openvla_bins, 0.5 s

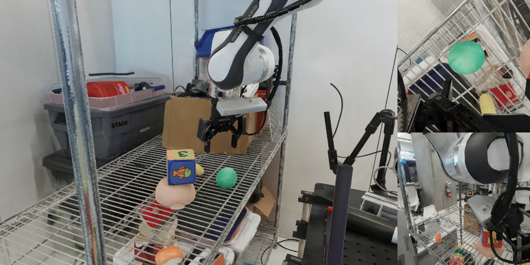R 67 53 923, -4 93 38, -90 13 -41, 88. Camera 469, 0 -95 -31

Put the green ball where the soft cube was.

135 131 131 119 126 124 255
